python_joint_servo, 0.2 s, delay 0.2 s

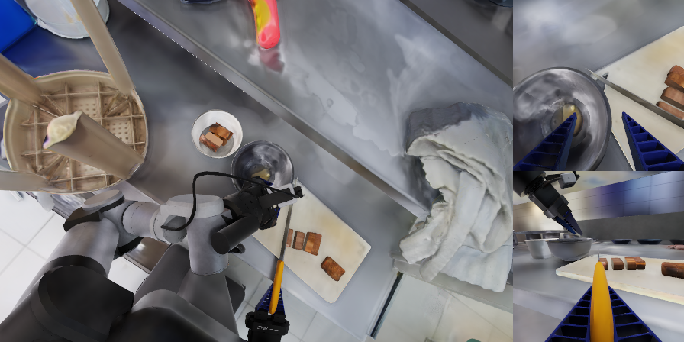R joints 39 -28 39 -90 -10 -65 -103, 150 -124 33, 91 37 17, 37 -93 0, 19. L joints -21 24 -31 -144 14 95 71, 350 35 109, 61 -38 -70, -57 -82 -5, 60. Camera 213 147 760, 24 -5 -97, 56 -81 18
right.servo_j([0.683, -0.487, 0.678, -1.572, -0.177, -1.129, -1.793])
right.gripper.move(0.019)
left.servo_j([-0.362, 0.419, -0.540, -2.512, 0.246, 1.653, 1.245])
left.gripper.move(0.060)

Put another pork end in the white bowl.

right.gripper.move(0.000)
left.servo_j([-0.474, 0.385, -0.607, -2.418, 0.374, 1.628, 1.306])
left.gripper.move(0.065)
